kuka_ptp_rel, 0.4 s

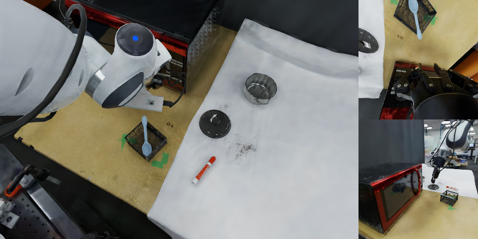R joints -35 42 35 -122 -9 165 -36, 605 69 179, 17 32 -93, -58 80 17, 46. Camera 347 -321 830, 34 29 -89, 65 -76 0

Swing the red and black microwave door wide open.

PTP_REL {A1 21.60, A2 0.87, A3 -16.05, A4 11.00, A5 -2.77, A6 -5.37, A7 23.10}
